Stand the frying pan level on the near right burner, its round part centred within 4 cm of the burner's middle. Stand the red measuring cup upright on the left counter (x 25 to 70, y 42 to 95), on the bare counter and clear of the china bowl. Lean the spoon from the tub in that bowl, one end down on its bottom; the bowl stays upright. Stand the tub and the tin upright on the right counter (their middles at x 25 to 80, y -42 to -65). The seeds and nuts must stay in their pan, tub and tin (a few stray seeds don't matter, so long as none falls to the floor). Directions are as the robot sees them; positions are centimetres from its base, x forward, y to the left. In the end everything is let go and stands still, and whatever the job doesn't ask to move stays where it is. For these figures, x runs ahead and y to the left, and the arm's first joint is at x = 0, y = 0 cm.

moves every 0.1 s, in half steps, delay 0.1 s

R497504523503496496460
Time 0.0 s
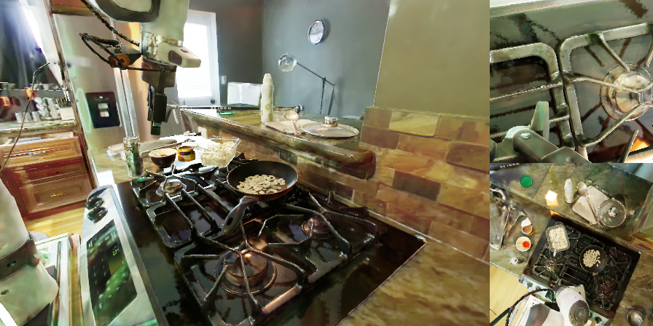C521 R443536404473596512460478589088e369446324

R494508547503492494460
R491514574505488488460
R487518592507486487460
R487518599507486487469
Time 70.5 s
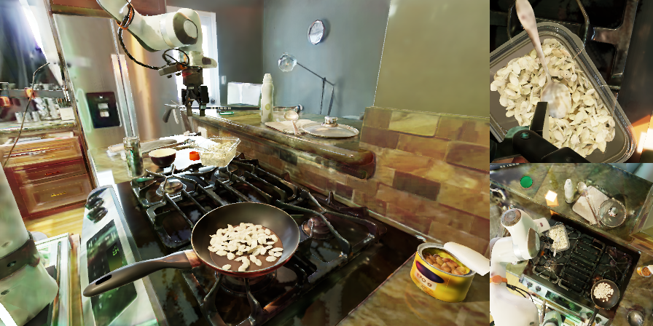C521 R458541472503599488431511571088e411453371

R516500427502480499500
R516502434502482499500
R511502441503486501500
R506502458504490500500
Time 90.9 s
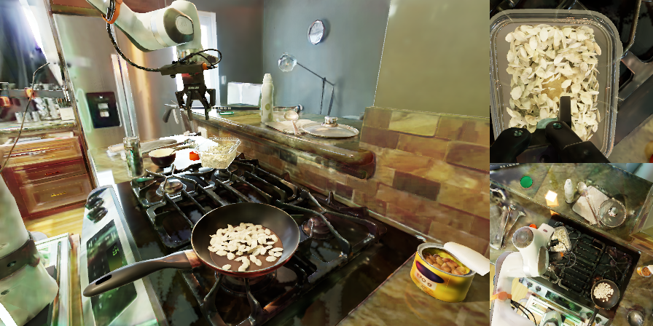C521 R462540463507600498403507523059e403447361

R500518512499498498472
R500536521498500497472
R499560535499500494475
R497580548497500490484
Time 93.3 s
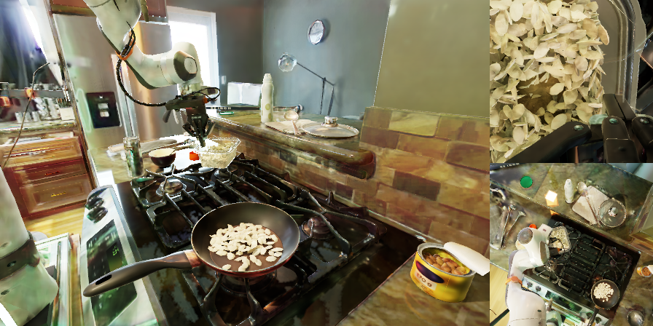C521 R463566472513599497404513523003e413454372

R501506502
R500506500
R500506500
R499482498
R499458498
R498424497
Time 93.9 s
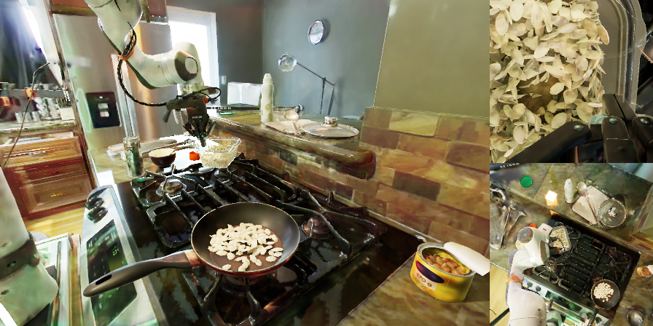C521 R463566472513599498404513524003e413454372

R498390497
R494380494
R489382488
R485412486499494503497
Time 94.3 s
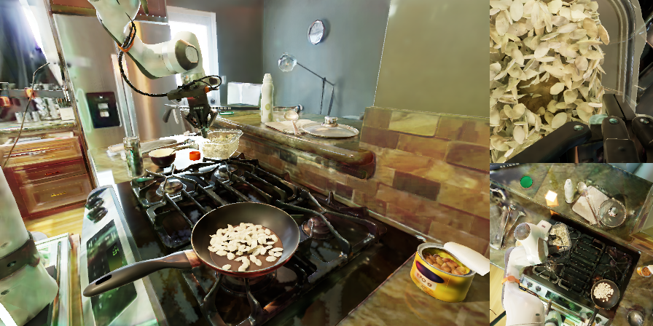C521 R465555474514599497404514526003e411453371

R481442483497494504497
R481464483498494505497
R484474484498494505497
R485474486498494505497
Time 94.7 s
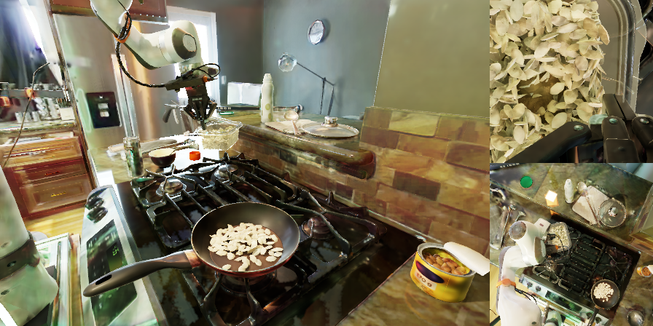C521 R465550474514599497405515526003e410452369

R487474485498494505497
R489474485497494504497
R493478488
R496486493
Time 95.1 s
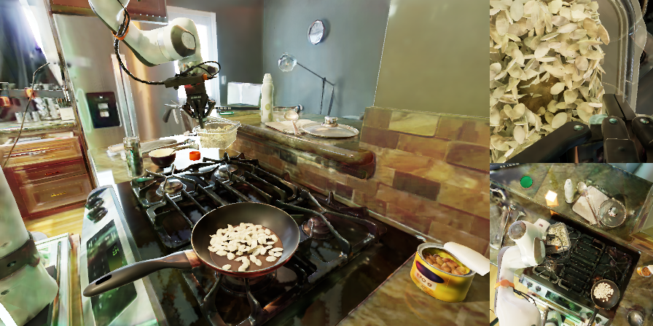C521 R463548473512599497404513524003e409451369

R500496496
R502504499
R502508499
R500508500
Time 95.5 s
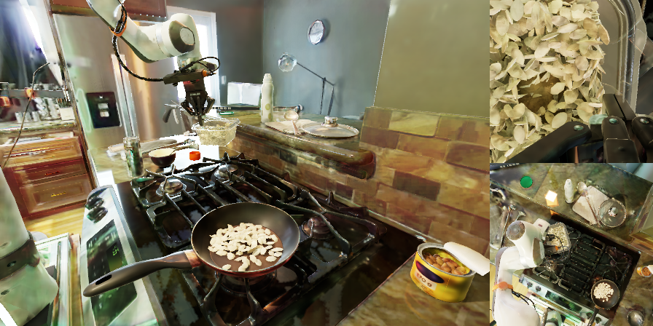C521 R463546472512599497403513523003e408451368

R498508501
R499506503
R499506503
R502504503
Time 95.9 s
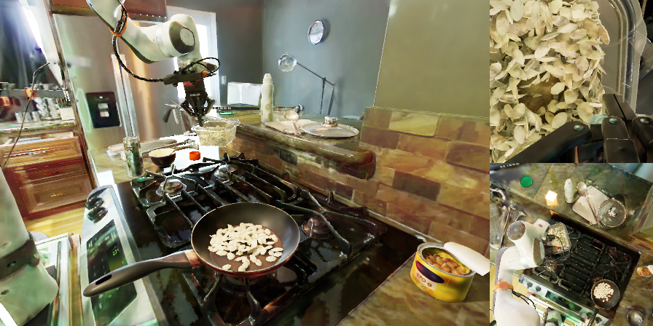C521 R463547471512599496403513523003e408451368

R502504503
R502502503
R502502503
R503500505
R503500505
R503500505
R503500505
R503500505
R502500503
hold
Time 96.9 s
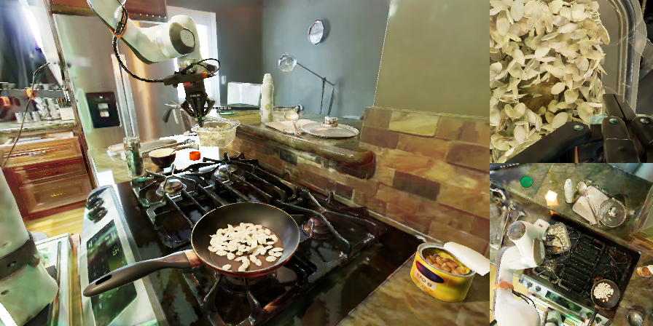C521 R463547472512599496403513523003e409451368

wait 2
R514498481502504499497
R526496460502506499497
R537496436500510500497
R543494414500512500497
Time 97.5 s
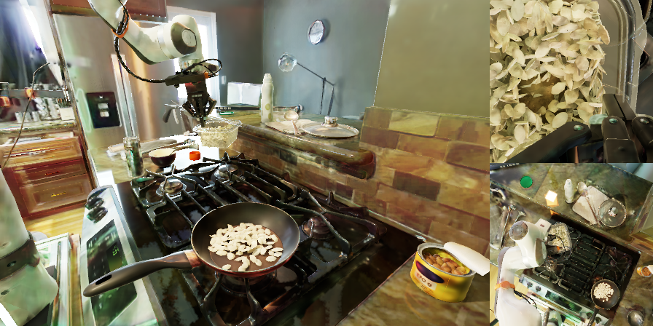C521 R466548470512599496404513525003e409451367

R541490401500510500497
R538486396500508500497
R535484395502508499497
R533486395502508499497
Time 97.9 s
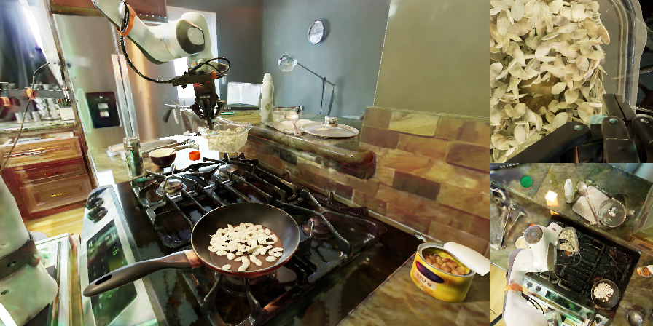C521 R475547457512599495406513532003e408449362

R521488415
R519490416502506499497
R521492415502506499497
R528492406503506501497
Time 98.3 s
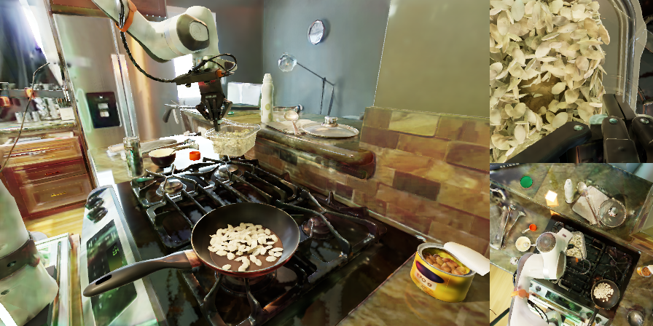C521 R481546448512599495408513536003e405447358

R522494421
R523494418503506501497
R525494417500506500497
R528494411500506500497
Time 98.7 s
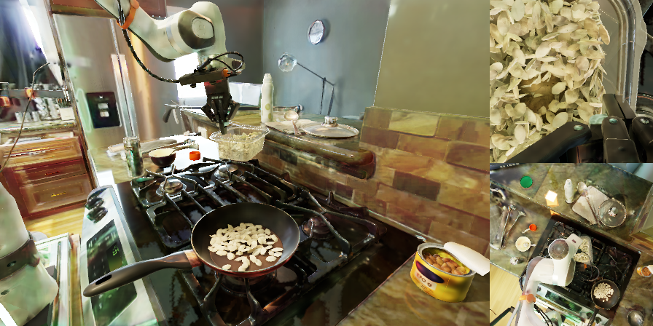C521 R487546435512599494410513541003e403446354

R521494424503504501497
R522494421503506501497
R523494418503506501497
R528494411502506499497
